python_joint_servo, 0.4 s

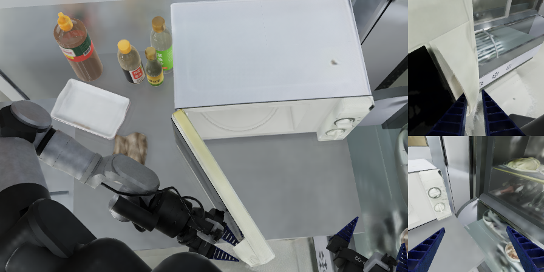R joints 10 -20 5 -136 -9 39 -82, 441 -220 243, 96 15 -24, 16 -99 4, 103. L joints -28 64 -72 -125 -12 0 43, 221 -23 150, 21 -92 -34, -97 -22 0, 25. Camera 138 9 1124, 24 21 -95, 66 -76 0
right.servo_j([0.181, -0.348, 0.091, -2.371, -0.155, 0.684, -1.433])
right.gripper.move(0.103)
left.servo_j([-0.497, 1.124, -1.264, -2.177, -0.207, -0.002, 0.748])
left.gripper.move(0.025)

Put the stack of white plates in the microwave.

left.servo_j([-0.570, 1.323, -1.413, -2.161, -0.293, -0.360, 0.782])
left.gripper.move(0.024)
